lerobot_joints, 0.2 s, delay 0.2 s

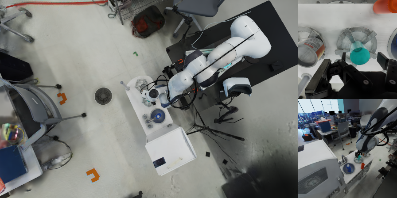R joints 11 78 -5 -85 17 166 -10, 623 49 95, 7 0 -100, -5 100 0, 71. Camera 683 155 1511, -3 -8 -100, -92 40 0
{"j1.pos": 10.6, "j2.pos": 77.9, "j3.pos": -5.2, "j4.pos": -84.6, "j5.pos": 16.8, "j6.pos": 166.4, "j7.pos": -9.8, "grip.pos": 82}

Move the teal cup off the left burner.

{"j1.pos": 10.3, "j2.pos": 83.4, "j3.pos": -5.4, "j4.pos": -78.0, "j5.pos": 16.8, "j6.pos": 166.2, "j7.pos": -9.2, "grip.pos": 82}
